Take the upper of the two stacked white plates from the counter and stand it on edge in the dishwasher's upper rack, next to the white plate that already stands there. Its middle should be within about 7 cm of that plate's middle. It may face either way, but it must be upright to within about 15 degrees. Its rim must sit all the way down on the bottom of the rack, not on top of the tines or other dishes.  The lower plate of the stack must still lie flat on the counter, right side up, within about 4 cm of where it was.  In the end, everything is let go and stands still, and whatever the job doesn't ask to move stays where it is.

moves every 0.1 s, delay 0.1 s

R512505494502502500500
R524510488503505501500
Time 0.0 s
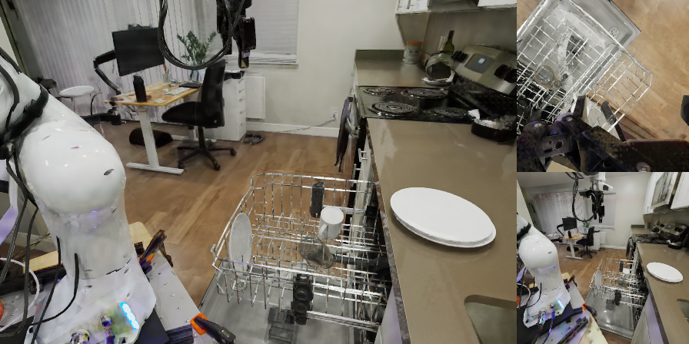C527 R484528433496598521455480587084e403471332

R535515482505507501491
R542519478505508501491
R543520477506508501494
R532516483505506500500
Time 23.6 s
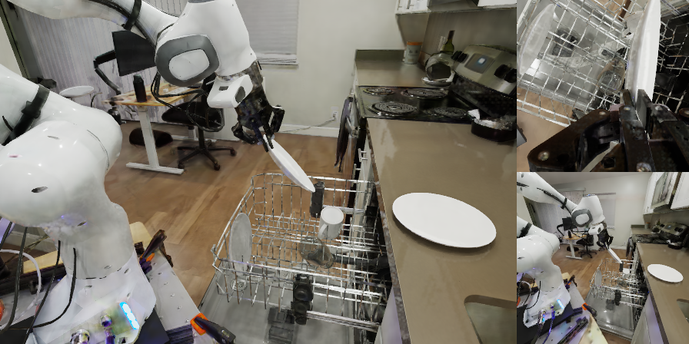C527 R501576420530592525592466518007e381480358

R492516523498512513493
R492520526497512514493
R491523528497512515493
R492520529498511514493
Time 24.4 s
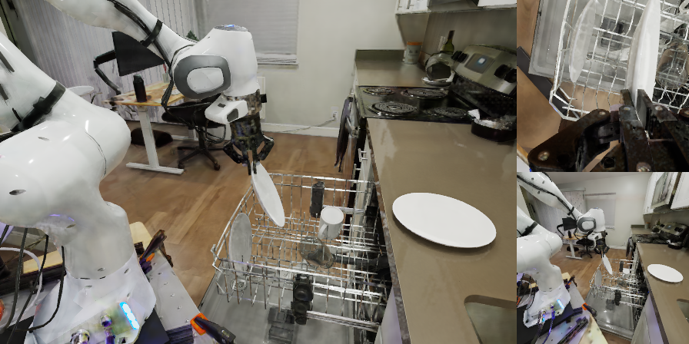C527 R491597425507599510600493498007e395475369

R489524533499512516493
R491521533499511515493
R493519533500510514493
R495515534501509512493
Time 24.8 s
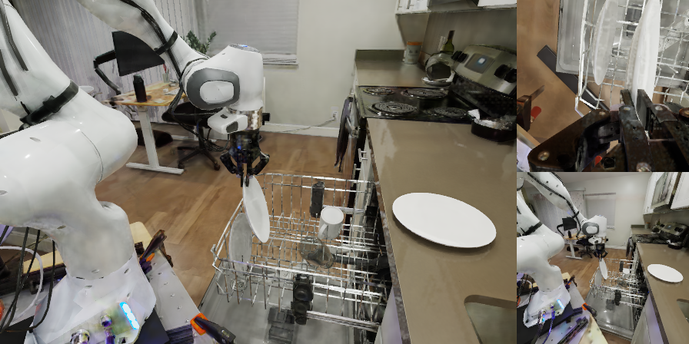C527 R485607427494600505599506488007e408472373

R498512534502508510493
R499508533503508509493
R501504533504507507493e559494488
R504497531505505505493e544496488
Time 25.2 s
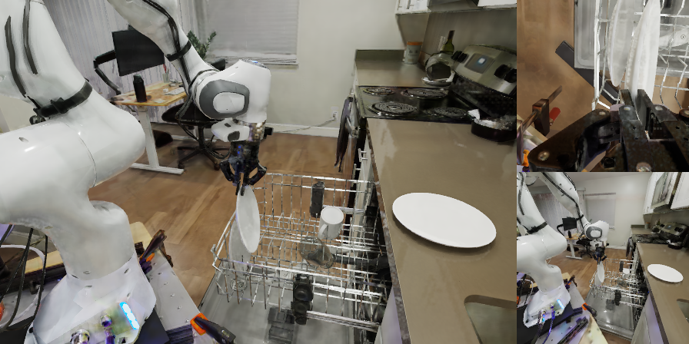C527 R482615428485599501597515480007e422470374

R505494531505505504493
R506492529505504502493
R507493528504504502493
R507493528503504501493
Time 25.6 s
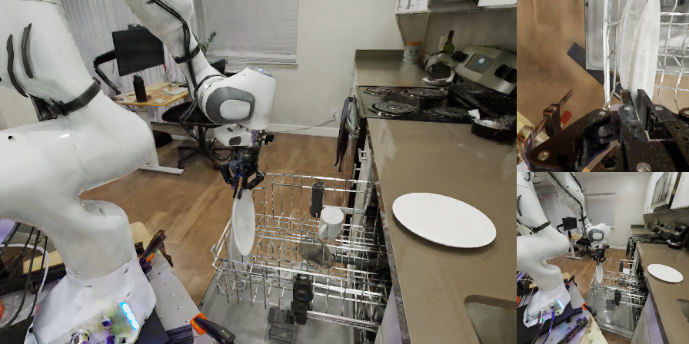C527 R481617430480598502595520478007e429470375

R506493528503504502493
R507492526503503501493
R509490524503501500493
R511488524503500500493
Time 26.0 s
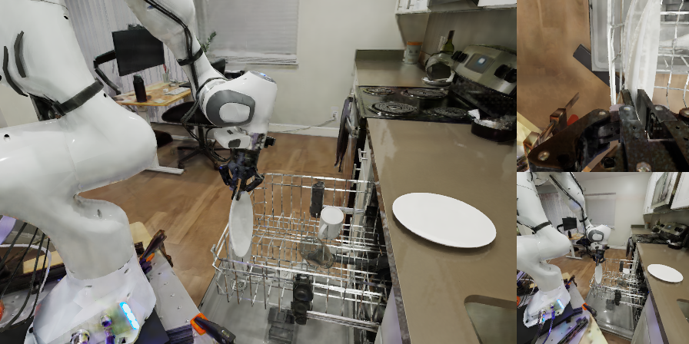C527 R479619431478598502594522474007e429471377

R511486524504500500493
R511485524504500500493
R510485524505500499493
R508487521504500499493
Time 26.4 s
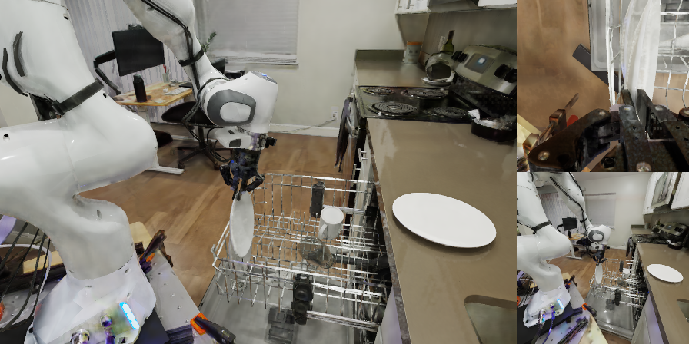C527 R481618433478598503594522474007e429471379

R505491515
R501495507
R500498502
hold
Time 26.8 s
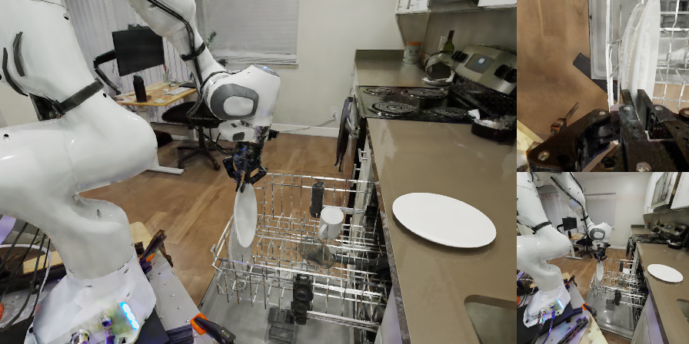C527 R482616437479598505594522475007e429471379

R499500498
R499500498
R499500498
R499500498
R498500499
R498501499
R497501499
R498500499
R498500500
hold
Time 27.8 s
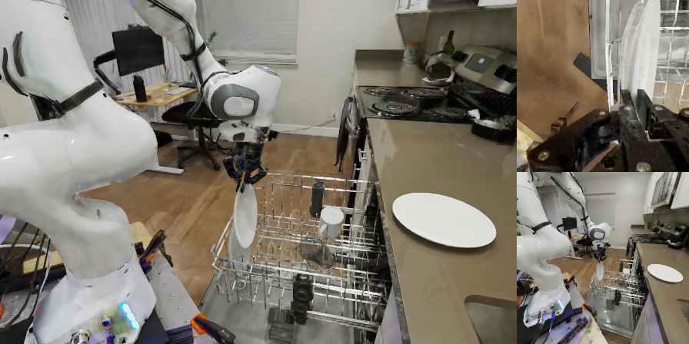C527 R482616437479598505594522474007e429471379

hold
hold
hold
hold
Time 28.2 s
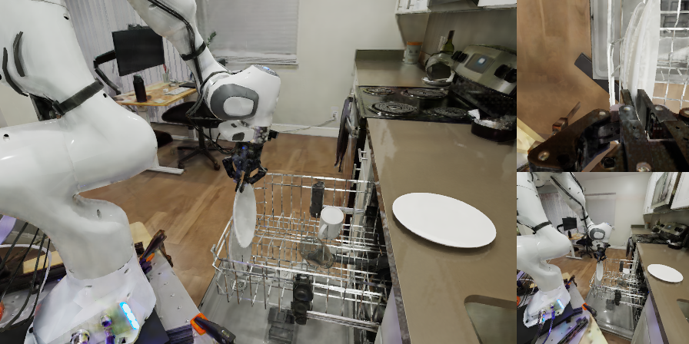C527 R482616437478597506594523475007e429471378

hold
R500505501
R499510502499500498493
R499515502
R500519503499501497493
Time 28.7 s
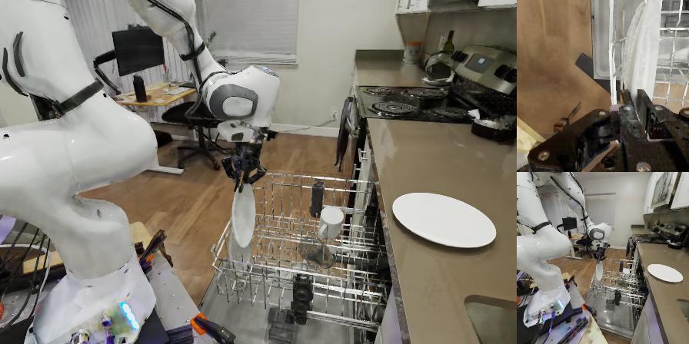C527 R480617438478597506594523474007e428472379

R504521500499501497493
R507522498499500497493
R509522497499499497493
R510521498499498497493
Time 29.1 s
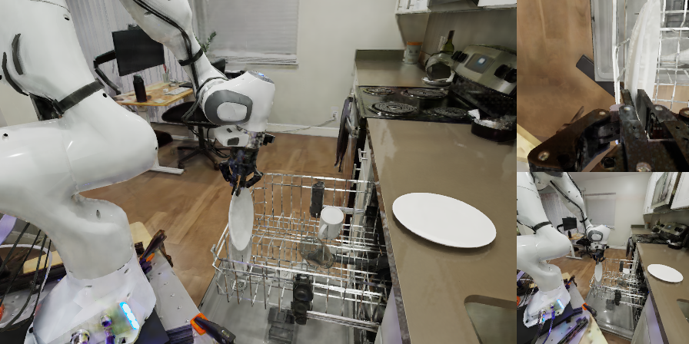C527 R479621438479598506593522472007e426474384

R511523499500498498493
R512526500
R514529501
R516532501
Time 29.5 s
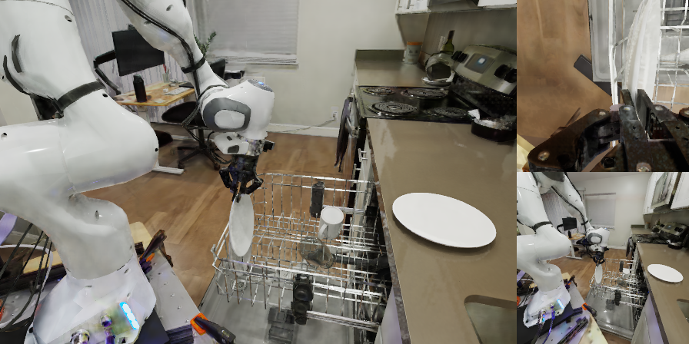C527 R479626437479598506594522472007e425477390

R516534501499498498493
R515536500e496531542
R513537500
R510536500
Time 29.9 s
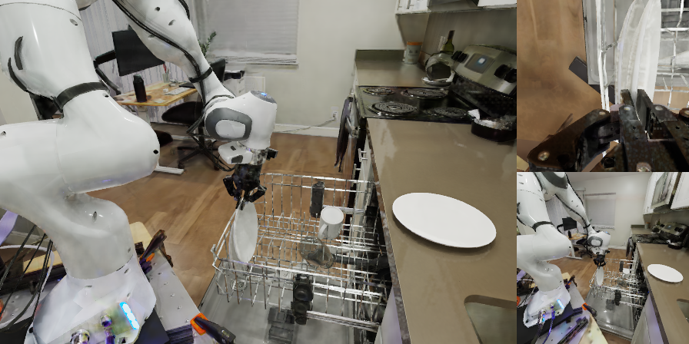C527 R482633437481598506594520472007e425482397

R508530501
R506528499
R505527496
R504525497
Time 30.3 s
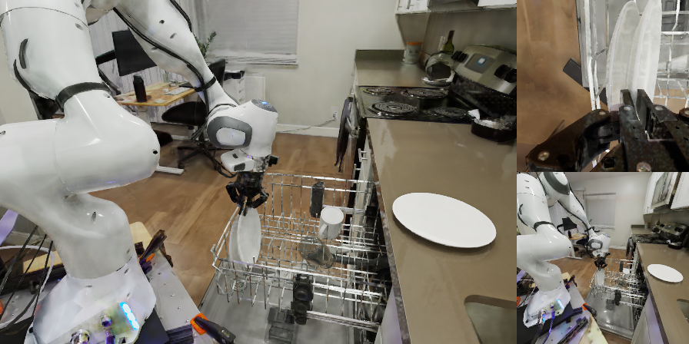C527 R484639437482598505594519473007e424487403

R504522500
R504520501
R504519502
R504519502
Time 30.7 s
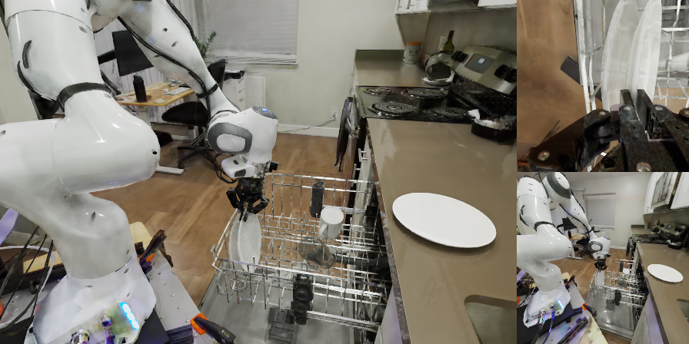C527 R484643436482598504594519473007e425490406

R504518502
R503515501
R502512501
R502510501
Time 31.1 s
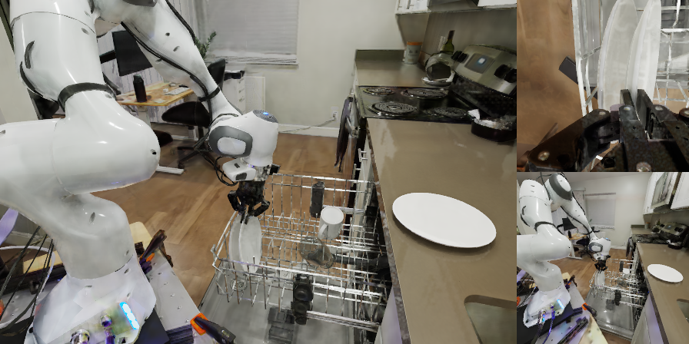C527 R485645436482598504594518473007e425491408

R501509502
R501509502
R501509501
R500507501
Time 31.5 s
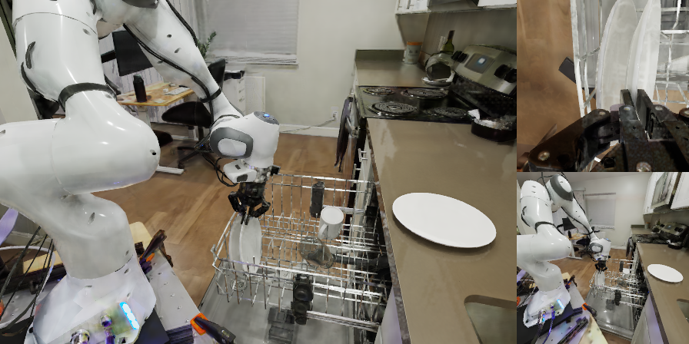C527 R485646436481598505594519473007e426492409

R499504500
R498502500
R498502500500500500517
R498502500500500500517
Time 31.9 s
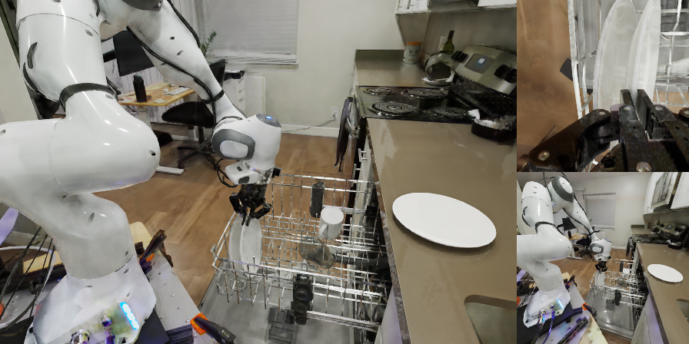C527 R485647437481598505594520474007e427493410

R498502500500500500516
R500501498499500499507
R502500497
R502499498
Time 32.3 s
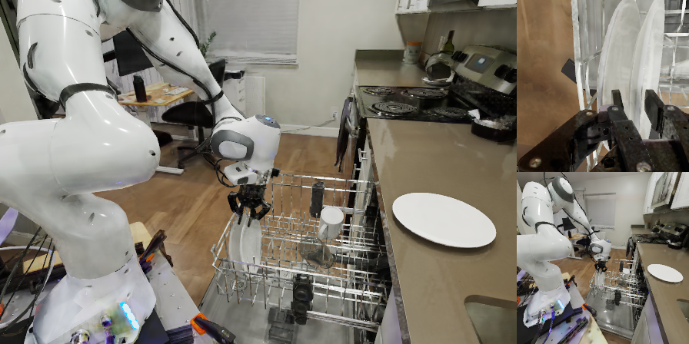C527 R485647437480598505594521474024e426493410

R502499498
R502498498
R502498498
R502498498
R502499498
R503489498
R504479498
R506462497
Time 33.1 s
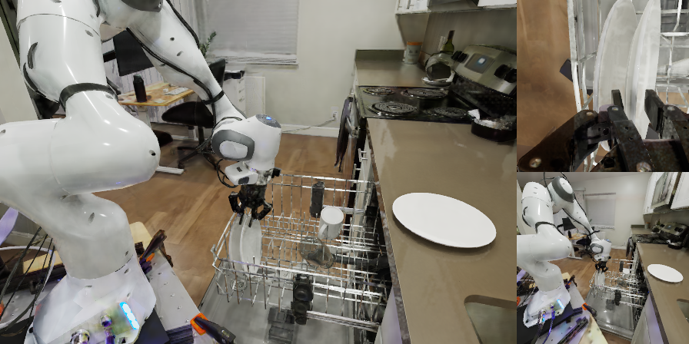C527 R487646436482598505595519474024e426492409

R504448497
R498447497501501503500
R492452497502501505500
R486468495502501505500e498475470
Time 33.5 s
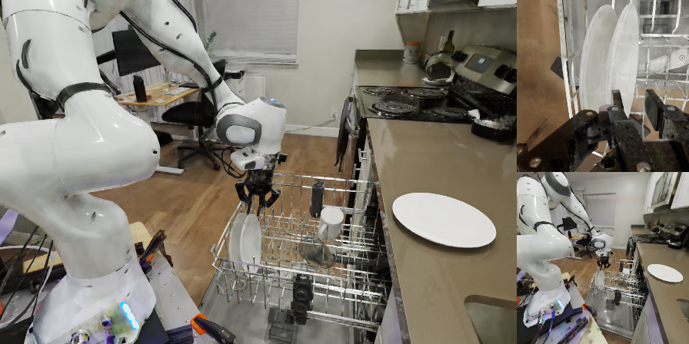C527 R493633437485599504595516475024e425487403

R485482495501501505500e498484480
R484493494500501504500
R486498494498501503500
R488499494498501503500
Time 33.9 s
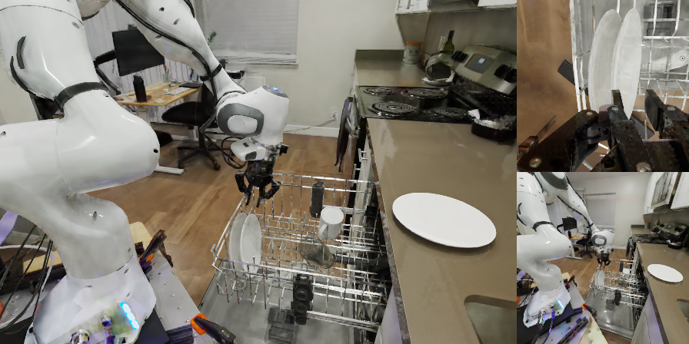C527 R491629437483598506595518475024e425483399

R489499495498501503500
R491498496
R494498498
R497498500
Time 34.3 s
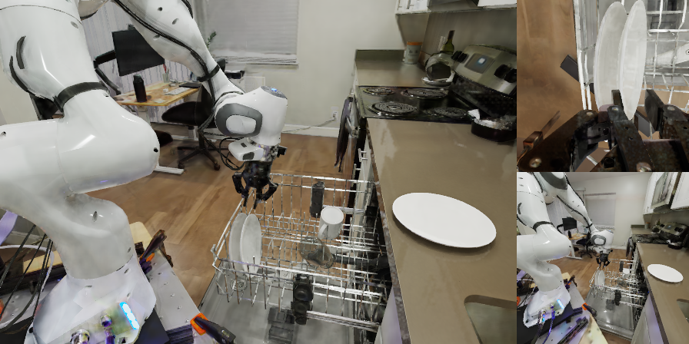C527 R489629435481598504595519474024e424482398

R499498501
hold
hold
hold
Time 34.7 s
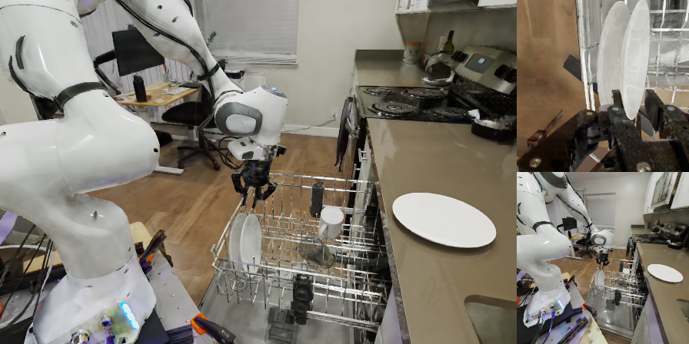C527 R489628436480598505594520473024e424482397

hold
hold
hold
hold
